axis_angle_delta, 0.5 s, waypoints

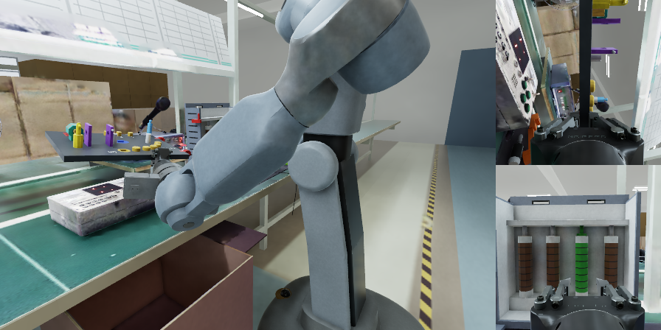R 454 -144 126, 100 9 0, 9 -100 0, 40. L 332 395 168, 90 -44 9, -15 -11 98, 14. Camera -273 801 309, 57 -79 -24, -81 -59 0

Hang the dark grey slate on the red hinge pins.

right gripper: 4.1
left position: 0.9 -5.8 3.8; rotation: 0.63 -0.52 -0.57 34.2; gripper: 0.0
